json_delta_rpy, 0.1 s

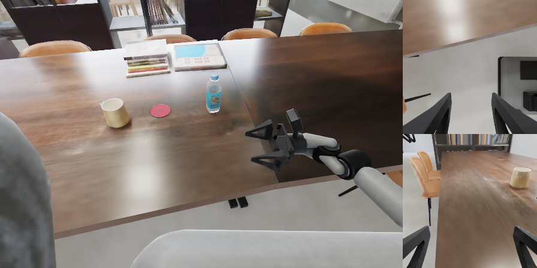R 423 -74 136, -3 100 -5, 100 3 0, 89. L 99 496 212, 46 1 -89, 0 -100 0, 41. Base. Camera 64 60 552, 69 1 -72, 1 -100 0

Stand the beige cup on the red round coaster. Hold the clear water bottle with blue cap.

{"left": {"grip": 0.47}, "base": {"forward": 4.7, "left": 0.3, "turn_left": -0.3}}
